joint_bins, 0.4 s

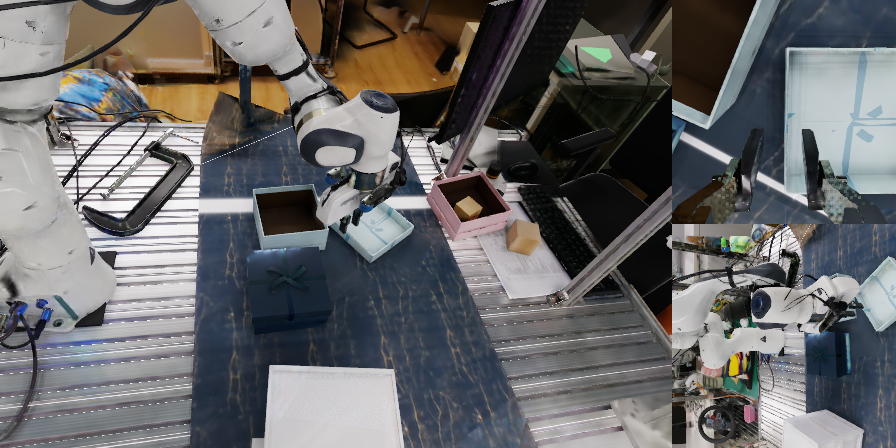R joints 23 23 -14 -125 11 148 -78, 560 86 70, 1 0 -100, 83 56 1, 28. Camera 317 -508 773, 22 63 -74, 97 -17 15

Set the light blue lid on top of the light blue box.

126 133 130 130 130 131 126 88
